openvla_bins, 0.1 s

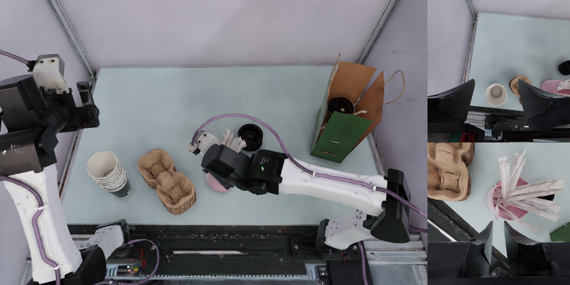R 25 81 819, -37 -10 92, 65 -74 17, 20. L -325 -74 692, -7 -47 88, 100 -9 3, 83. Camera 957, -3 -50 -86

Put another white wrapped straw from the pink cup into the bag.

126 126 129 128 128 128 64 128 128 128 128 128 128 255
